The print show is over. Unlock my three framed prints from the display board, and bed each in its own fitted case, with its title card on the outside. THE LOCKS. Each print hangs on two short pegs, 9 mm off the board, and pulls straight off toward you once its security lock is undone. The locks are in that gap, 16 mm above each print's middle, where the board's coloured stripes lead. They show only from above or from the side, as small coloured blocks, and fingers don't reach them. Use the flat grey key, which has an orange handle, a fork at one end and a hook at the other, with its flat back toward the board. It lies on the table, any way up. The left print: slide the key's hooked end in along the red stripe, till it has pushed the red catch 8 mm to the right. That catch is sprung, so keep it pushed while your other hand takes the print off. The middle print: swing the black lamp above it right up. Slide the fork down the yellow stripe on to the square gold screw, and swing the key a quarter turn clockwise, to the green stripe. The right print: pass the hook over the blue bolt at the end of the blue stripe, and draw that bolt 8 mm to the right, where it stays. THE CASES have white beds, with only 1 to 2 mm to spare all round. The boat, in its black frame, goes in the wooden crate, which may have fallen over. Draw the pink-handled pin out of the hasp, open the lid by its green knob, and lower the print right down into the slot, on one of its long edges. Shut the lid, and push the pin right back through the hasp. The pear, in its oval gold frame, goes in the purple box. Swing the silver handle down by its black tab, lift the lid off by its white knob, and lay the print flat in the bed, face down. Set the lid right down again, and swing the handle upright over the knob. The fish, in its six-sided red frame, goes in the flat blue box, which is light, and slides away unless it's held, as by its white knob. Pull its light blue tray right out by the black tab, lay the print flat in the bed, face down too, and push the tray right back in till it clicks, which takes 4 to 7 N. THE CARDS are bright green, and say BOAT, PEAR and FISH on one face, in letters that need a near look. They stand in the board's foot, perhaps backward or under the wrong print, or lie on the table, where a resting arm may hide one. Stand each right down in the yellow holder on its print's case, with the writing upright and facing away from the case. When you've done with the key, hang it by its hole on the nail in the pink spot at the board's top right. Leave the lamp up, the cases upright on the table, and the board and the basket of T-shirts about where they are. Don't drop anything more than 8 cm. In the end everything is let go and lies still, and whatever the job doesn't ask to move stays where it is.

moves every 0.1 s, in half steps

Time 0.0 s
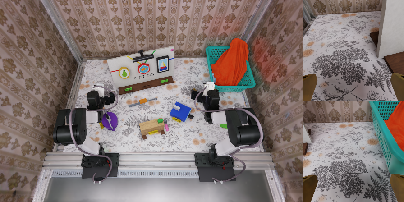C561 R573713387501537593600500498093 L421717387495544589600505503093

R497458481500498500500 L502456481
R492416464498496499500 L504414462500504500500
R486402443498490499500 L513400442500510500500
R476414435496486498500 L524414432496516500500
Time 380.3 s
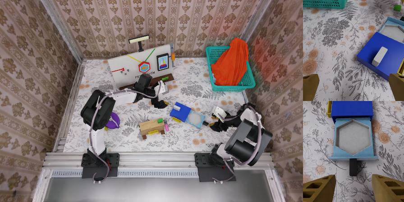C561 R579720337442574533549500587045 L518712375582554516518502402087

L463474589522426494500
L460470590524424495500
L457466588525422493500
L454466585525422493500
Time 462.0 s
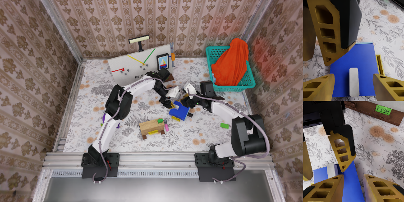C561 R540713371443567548567505574024 L531717362569562463453499412047

R486482596501542492500 L405472469517486490500
R496480583503538493500 L429474493520486489500
R501482586506540492500 L458482525520488489500
R499488591506542492500 L477498542516490494500
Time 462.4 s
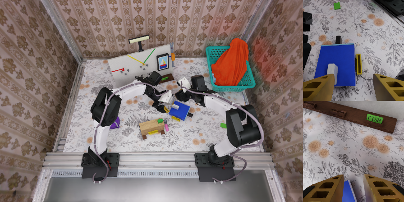C561 R534712381450569553576505565024 L524711355573560468455507411047

R488490602506544492500 L473516536509490500500
R498490584506538492500 L469520530505492504500
R500494583508540492500 L466520527502492505500
R500500588508542492500 L466518527502492505500
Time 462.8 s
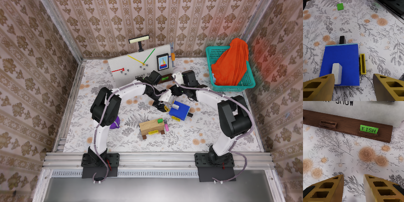C561 R528713391457570557583505556024 L523711357574560470457508410047

R490506601506544492500 L471518522502494505500
R498504582508538492500 L481516513503496503500
R505506579508538492500 L492508503
R510510572508536492500 L498504499
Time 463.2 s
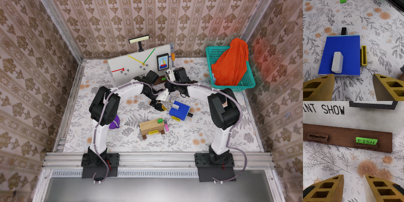C561 R522717401464571561589505546024 L520713359574562472460507409047

R508512576508536492500
R509514568506532492500 L502496501
R513506558508530492500 L502496501
R519498550508526492500 L502496501
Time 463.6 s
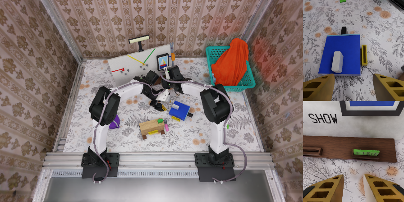C561 R518720408470571564592506538024 L520713359574562472459508409047

R525502542507522490500 L503496499
R529504539507518490500
R529508537507516490500
R528508536506514492500
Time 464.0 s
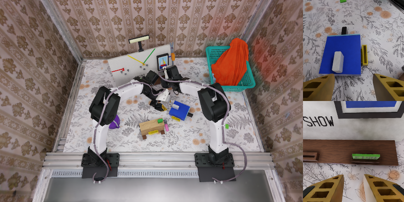C561 R517722410472571564593505535024 L520713359574562473459509409047

R527506538506514492500
R527500543508514492500
R529496539510514493500
R531494533508512492500
